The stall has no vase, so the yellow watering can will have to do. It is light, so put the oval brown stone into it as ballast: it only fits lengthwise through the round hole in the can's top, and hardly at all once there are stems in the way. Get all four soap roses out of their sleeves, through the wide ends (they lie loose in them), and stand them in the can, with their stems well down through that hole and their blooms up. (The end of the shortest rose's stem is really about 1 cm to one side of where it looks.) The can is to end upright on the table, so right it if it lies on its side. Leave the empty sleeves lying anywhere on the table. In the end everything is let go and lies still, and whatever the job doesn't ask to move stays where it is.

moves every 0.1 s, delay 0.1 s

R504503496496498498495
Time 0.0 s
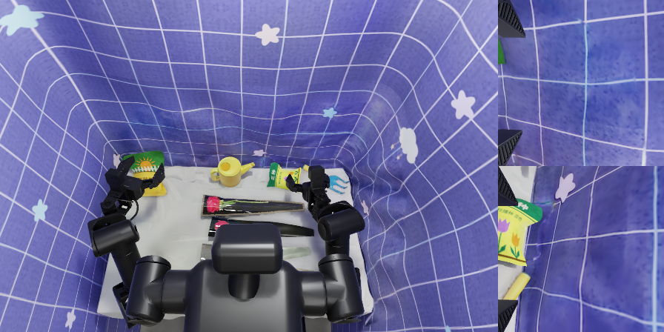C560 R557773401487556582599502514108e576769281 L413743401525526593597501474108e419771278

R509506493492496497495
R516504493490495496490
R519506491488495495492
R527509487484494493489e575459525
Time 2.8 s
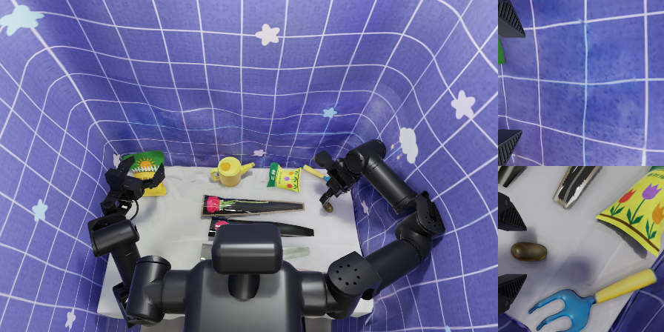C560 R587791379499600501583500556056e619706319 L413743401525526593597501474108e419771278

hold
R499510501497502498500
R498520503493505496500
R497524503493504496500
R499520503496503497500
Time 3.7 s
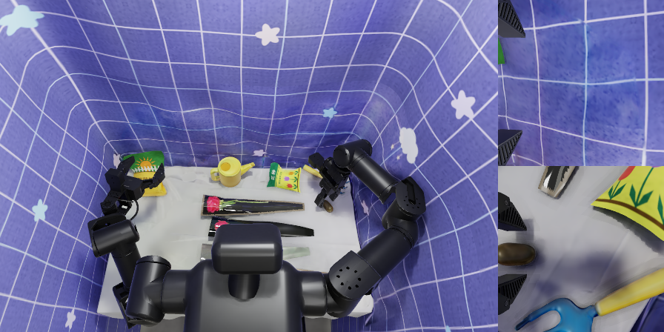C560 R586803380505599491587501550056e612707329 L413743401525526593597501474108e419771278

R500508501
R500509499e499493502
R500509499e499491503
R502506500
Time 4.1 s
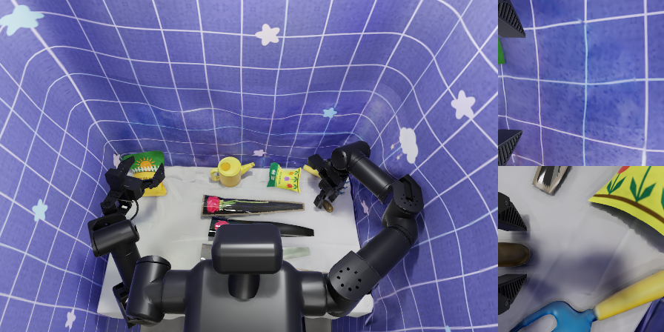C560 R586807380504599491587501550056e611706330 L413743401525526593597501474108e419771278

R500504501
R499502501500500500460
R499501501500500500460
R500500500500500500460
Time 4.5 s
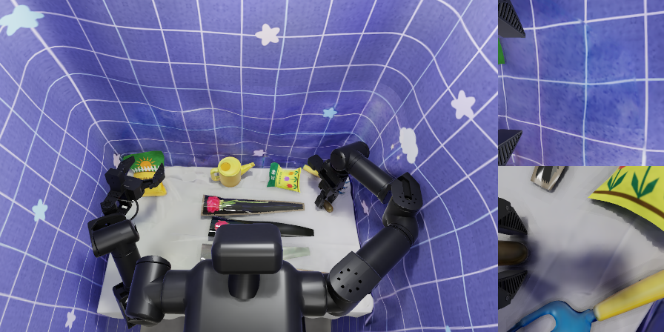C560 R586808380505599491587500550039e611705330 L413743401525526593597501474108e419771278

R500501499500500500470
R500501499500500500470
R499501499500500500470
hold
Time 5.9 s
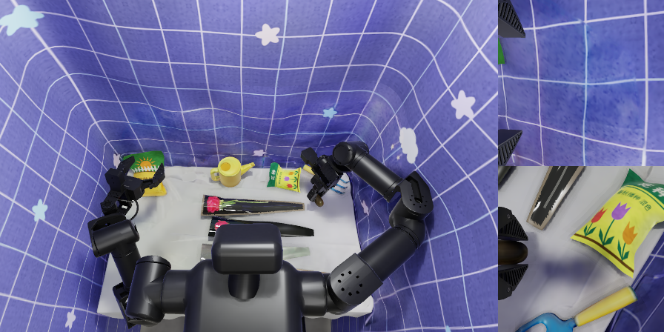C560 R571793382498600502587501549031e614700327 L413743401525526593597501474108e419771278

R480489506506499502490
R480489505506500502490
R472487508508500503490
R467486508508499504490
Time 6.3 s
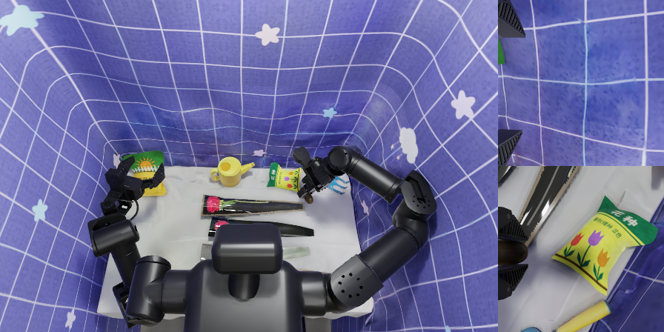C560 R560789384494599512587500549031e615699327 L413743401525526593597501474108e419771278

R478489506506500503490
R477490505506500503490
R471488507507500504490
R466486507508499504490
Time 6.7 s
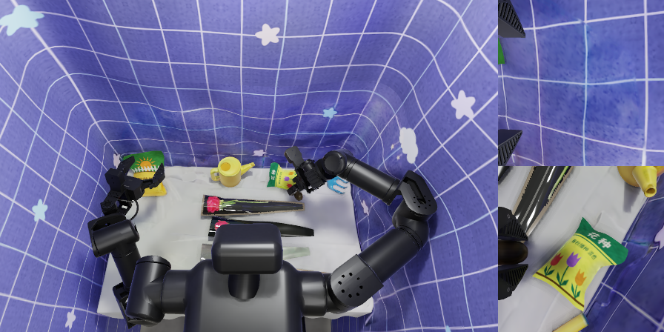C560 R549785386489597521587500549031e615699327 L413743401525526593597501474108e419771278

R476489505506499503490
R476490504506499503490
R471488508508500503490
R465486507508500504490e493511507
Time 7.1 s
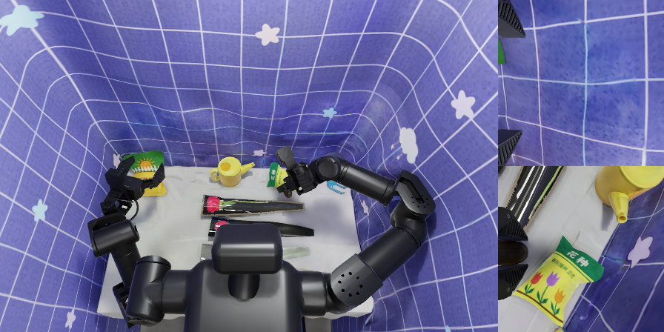C560 R538781388484594530587500549031e614700328 L413743401525526593597501474108e419771278

R476490505506500503490e495510505
R475490505506499503490
R470487507508500503490
R464485507508499505490
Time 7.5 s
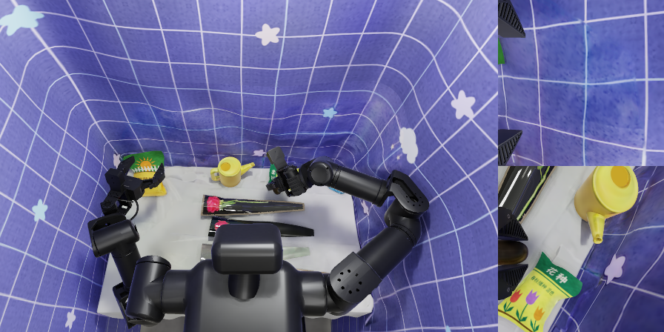C560 R527777390480590539588499548031e611703330 L413743401525526593597501474108e419771278

R476490504505499503490
R477490505506500503490
R470487508508500504490
R466487506508499504490
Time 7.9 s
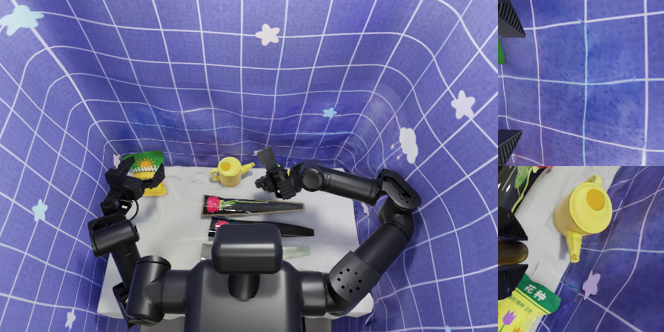C560 R516772392475585547588500548031e608705333 L413743401525526593597501474108e419771278

R475490504506500502490e488512508
R480491503505500502490e490512506
R480491504505499503490
R482492504504500502490
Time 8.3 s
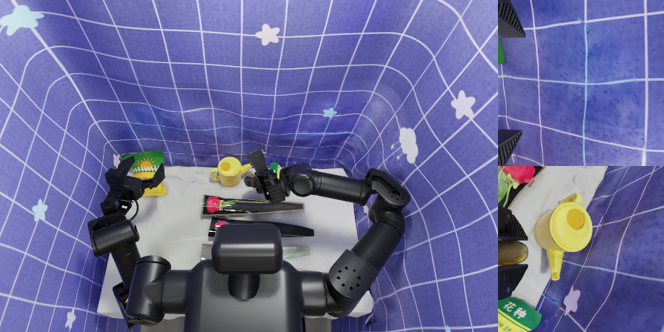C560 R505769393471579553588499548031e603709336 L413743401525526593597501474108e419771278

R486493504503500502490
R488493504503500502490
R491494504503500501490
R492495503
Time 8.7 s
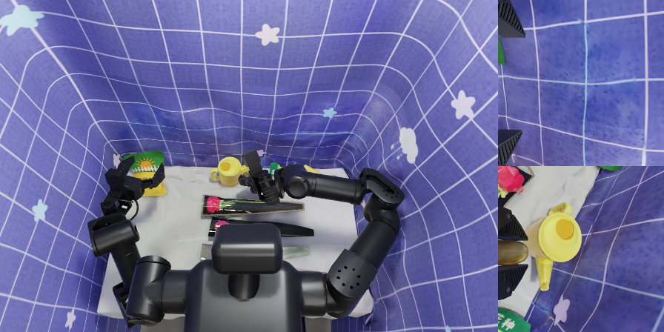C560 R500767394469577556588500548031e600710338 L413743401525526593597501474108e419771278

R493495503503500501490
R493494504503500501490
R493496502
R495496502502500501490
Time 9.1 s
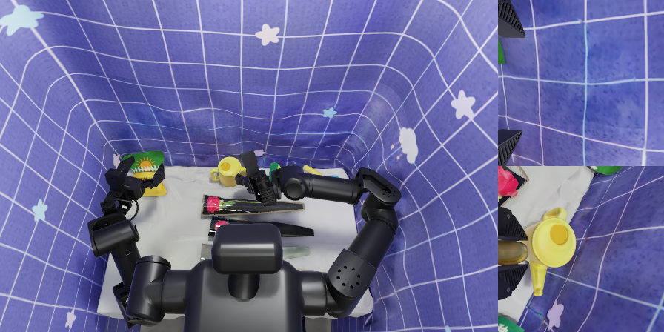C560 R497766394468575558587500549031e599711338 L413743401525526593597501474108e419771278

R498496503
R500498501
R501498502
R501498502
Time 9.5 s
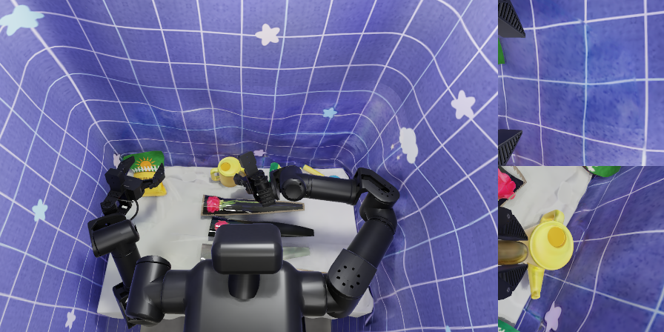C560 R496766395467574559587500549031e598712339 L413743401525526593597501474108e419771278

R500497502
R500498502
R500498502
R500498501
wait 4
R496500505504500502490
R492500509508500504490
R487503508510500506490
R485504510512500507490
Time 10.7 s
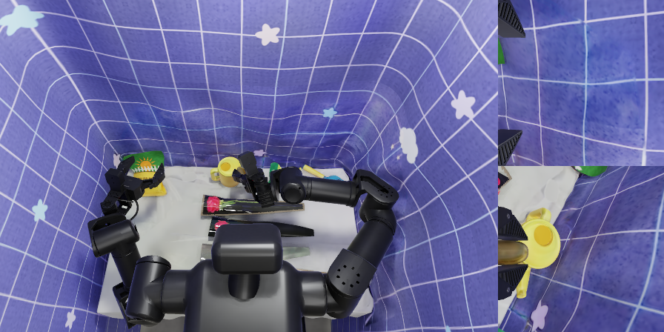C560 R494764398465568565588499548031e598713338 L413743401525526593597501474108e419771278

R484506510512500507490
R484506509512500507490
R484506510512500507490
R483507510512499507490
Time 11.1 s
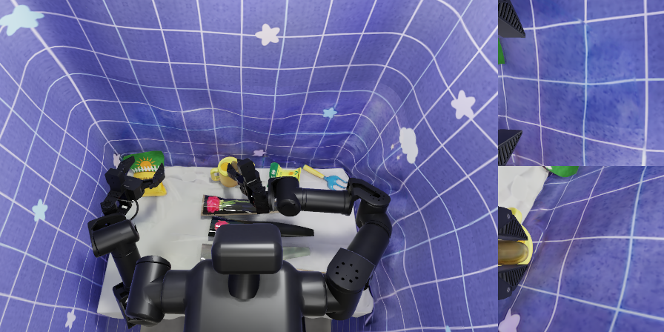C560 R488762405459546579588499547031e596722336 L413743401525526593597501474108e419771278

R490508504506499504490
R492508503505500504490e493518494
R489501508509500505490e491520494
R490506506507500505490
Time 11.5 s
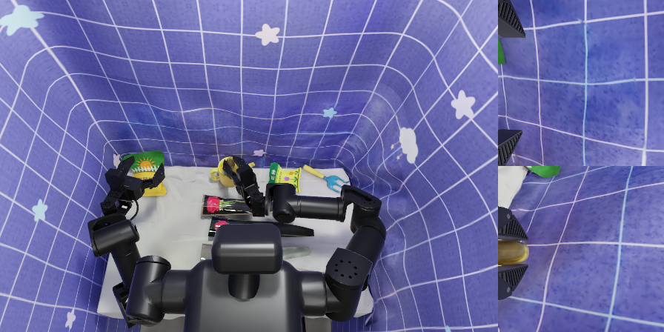C560 R483762409456531584588499547031e594729334 L413743401525526593597501474108e419771278

R494505503503500503490
R495506501502500502490
R493502503504499502490
R493504502504499502490
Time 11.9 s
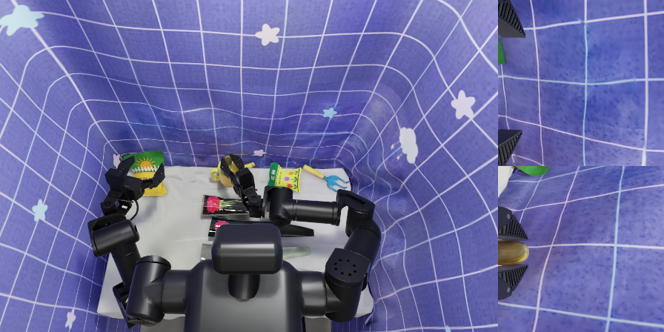C560 R481762412455523586588500547031e591734333 L413743401525526593597501474108e419771278

R494503503505500503490
R493504503504500503490
R493505502503500502490
R496503500
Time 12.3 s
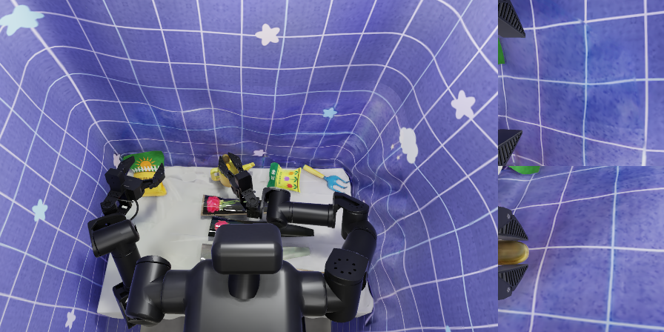C560 R479762414454515588589500546031e588737333 L413743401525526593597501474108e419771278

R497504498
R498502498
R498502498
R498502498
R498502498
R499501498
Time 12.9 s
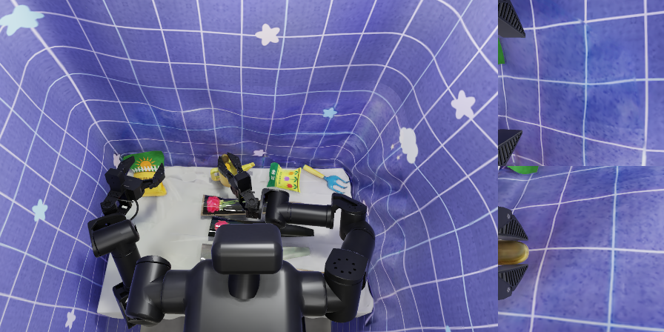C560 R478763414454514588589500546031e587738333 L413743401525526593597501474108e419771278

hold
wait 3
R498507500
R497513501
R498518500
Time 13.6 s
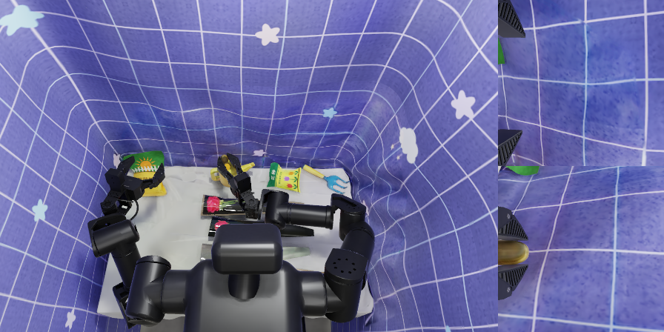C560 R477765414454513588589500547031e586738332 L413743401525526593597501474108e419771278

R499516500
R500514500
R500508500
R500506500
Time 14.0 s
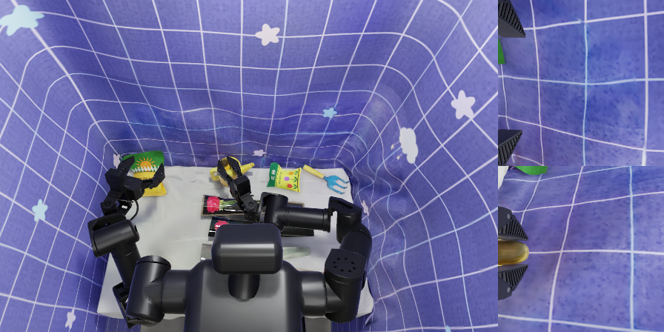C560 R477770414454514588589500547031e584741331 L413743401525526593597501474108e419771278

R499506500
R499508500
R500508500
R500508500
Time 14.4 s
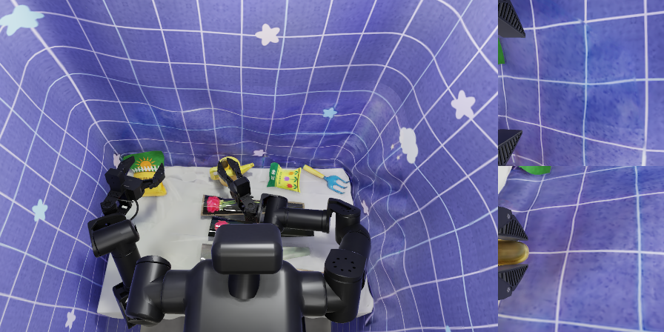C560 R477773414454514588589500547031e584742331 L413743401525526593597501474108e419771278

R500506500
R500503500
hold
hold
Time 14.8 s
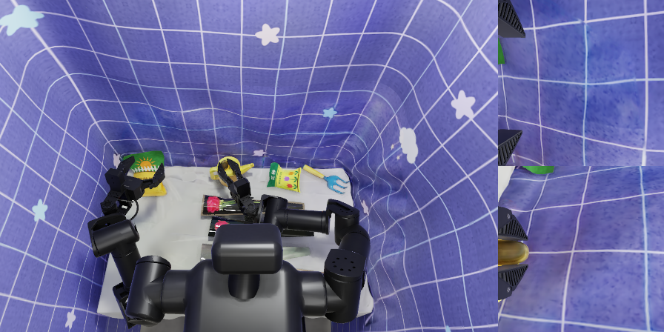C560 R477774414454514588589500546031e583743330 L413743401525526593597501474108e419771278

hold
R499500500500500500515
R500500500500500500515
R500500500500500500512
R500501500500500500505
R500501500
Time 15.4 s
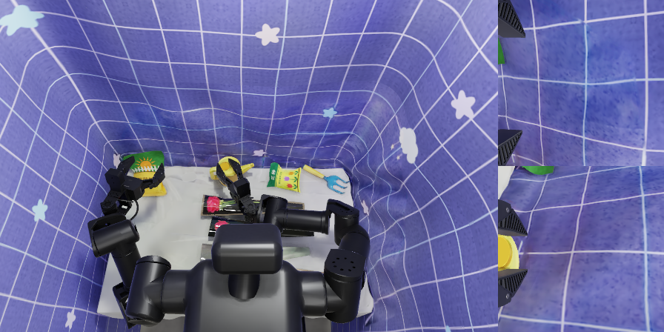C560 R477774414454514588588500547043e583743330 L413743401525526593597501474108e419771278

R500501500
hold
R506494488
R512488476
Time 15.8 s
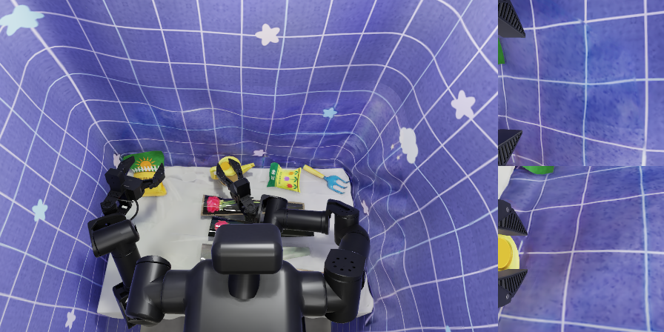C560 R477774413454514588588500547044e584742330 L413743401525526593597501474108e419771278

R512491481
R517496483498496496500
R525499480497493494500
R527498484497494494500
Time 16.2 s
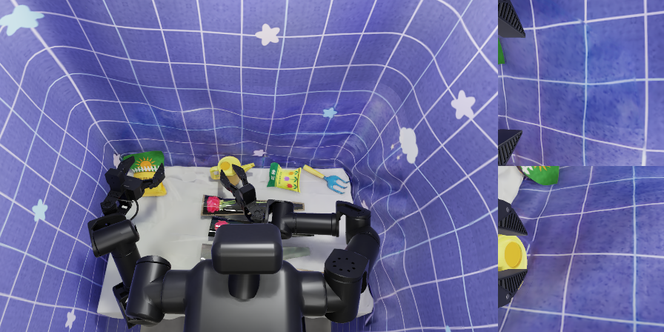C560 R483771404450517585586499550044e593739327 L413743401525526593597501474108e419771278

R528504487496491492500
R531507488495488490500e539473481
R527505496497493493500e527482484
R525502496497493494506
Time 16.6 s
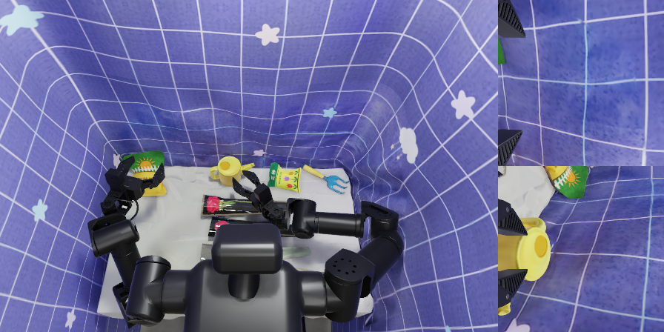C560 R494774398441528576578493563044e608729322 L413743401525526593597501474108e419771278

R529507490495489491506
R527505497497494492500
R525505496496493493500
R527508489494488491500
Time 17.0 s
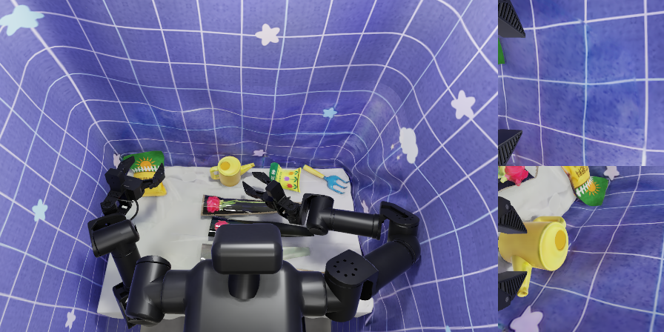C560 R503777394435539566568490573049e617721317 L413743401525526593597501474108e419771278

R528505497497494492500
R525503496497493493500
R528508489495488491500
R527505498498494493500
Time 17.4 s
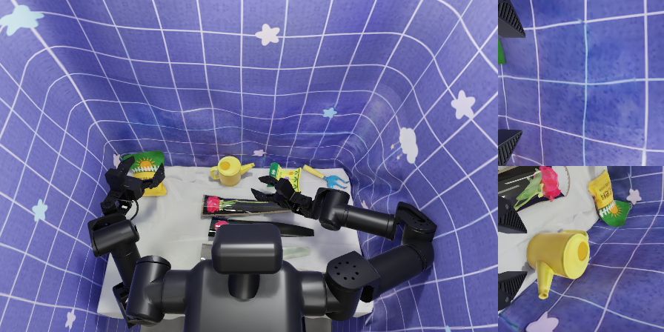C560 R512781390431551551554489584049e623713311 L413743401525526593597501474108e419771278

R526505497497494493506
R529509489494489490506
R527504499497494492500
R525503499498493493500
